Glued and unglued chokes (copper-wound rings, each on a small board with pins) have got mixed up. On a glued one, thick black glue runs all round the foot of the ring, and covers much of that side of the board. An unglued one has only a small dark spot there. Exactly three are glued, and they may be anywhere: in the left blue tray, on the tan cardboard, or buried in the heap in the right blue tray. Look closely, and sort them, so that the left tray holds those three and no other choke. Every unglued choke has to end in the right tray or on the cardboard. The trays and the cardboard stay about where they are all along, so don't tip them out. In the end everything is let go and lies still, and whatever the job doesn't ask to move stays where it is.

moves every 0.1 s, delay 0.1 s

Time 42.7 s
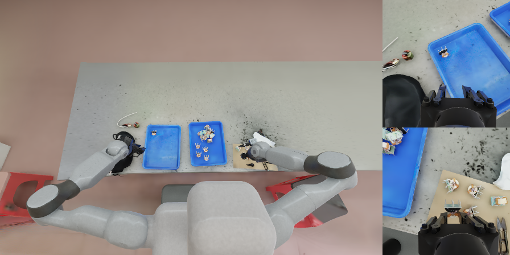C566 R593819337495599516597501525026e638675284 L428804347520589540589501454039e373692254

hold
R491497500
R482495502501500501490
R468492505503499503490
R461493504502499503490
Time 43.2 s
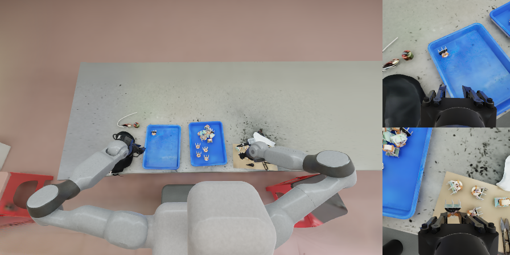C566 R590818337494599516597501525026e637674284 L428804347520589540589501454039e373692254

R449496504502498505490e483499523
R441497506503497506490
R437500504503496506490
R433501505504496506490
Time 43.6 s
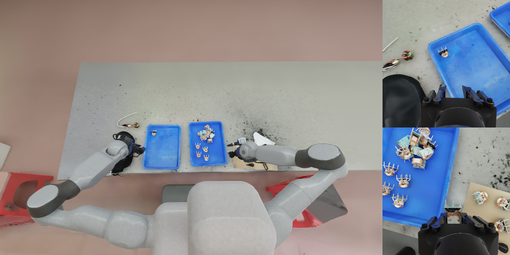C566 R569816340487597521596508526026e631675293 L428804347520589540589501454039e373692254

R432502503504496507490
R431501502504496508490
R432502503504496507490
R431502503504496507490
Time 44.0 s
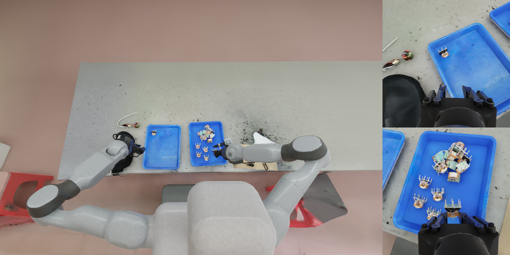C566 R546816342477594526594514530026e623679302 L428804347520589540589501454039e373692254

R431502504504496507490
R432502504504496507490
R432501504504496507490
R432501504504496507490
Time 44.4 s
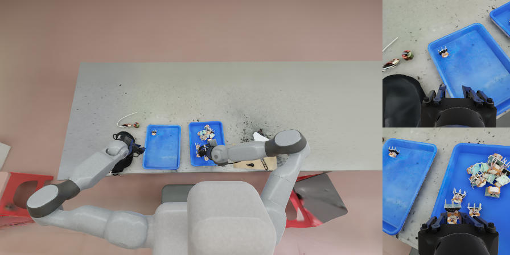C566 R516816345466588531590522536026e608687313 L428804347520589540589501454039e373692254

R431501504503496507490
R431502504503496506490
R434501504503497505490
R438501502502497504490
